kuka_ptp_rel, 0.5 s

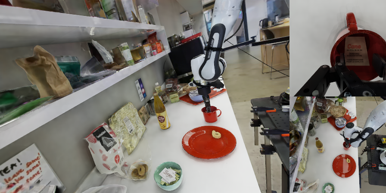R joints -14 17 -2 -145 2 161 -28, 438 -122 78, 0 0 -100, -19 98 0, 50. Camera 346 746 537, 48 -83 -29, -87 -40 -31

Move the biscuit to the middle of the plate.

PTP_REL {A1 0.17, A2 -2.74, A3 -0.23, A4 -0.34, A5 -0.36, A6 -2.34, A7 0.19}
GRIP(48.1)
